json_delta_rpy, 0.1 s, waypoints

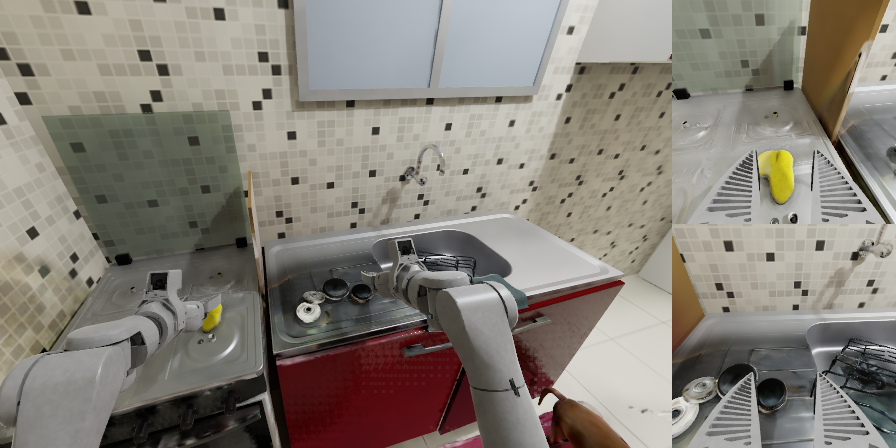R 637 -91 120, 82 18 -54, 21 -98 0, 77. L 543 367 109, 83 11 -54, 13 -99 -1, 71. Base. Camera 48 25 616, 87 1 -50, 1 -100 0

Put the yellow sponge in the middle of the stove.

{"right": {"position": {"x": -0.1, "y": 0.0, "z": 0.2}, "rotation": {"roll": 0.2, "pitch": 0.0, "yaw": -0.1}, "grip": 0.65}, "left": {"position": {"x": -6.1, "y": 7.2, "z": -25.1}, "rotation": {"roll": -0.2, "pitch": 1.8, "yaw": 8.5}, "grip": 0.60}, "base": {"forward": -0.1, "left": 0.0, "turn_left": 0.0}}
